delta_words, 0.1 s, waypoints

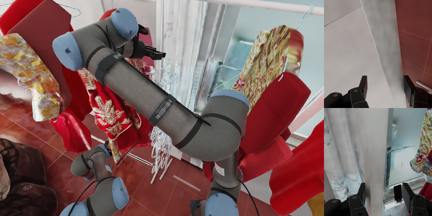R -8 331 656, 70 40 59, 65 1 -76, 53. L -569 1387 785, -14 53 83, -49 70 -53, 53. Camera 1960, 1 74 68, 100 -1 0

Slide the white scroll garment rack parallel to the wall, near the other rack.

R right 0 tipaway 0 close 1 L right 2 up 2 away 4 ccw 1
